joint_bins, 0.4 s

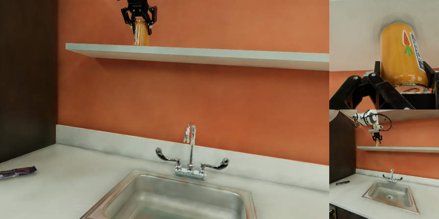R joints 23 25 -36 -57 17 108 -8, 765 -9 574, 50 -2 -87, 3 100 -1, 58. Camera -79 -378 402, 95 28 -15, 30 -95 7

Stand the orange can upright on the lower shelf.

127 127 131 127 126 128 129 52
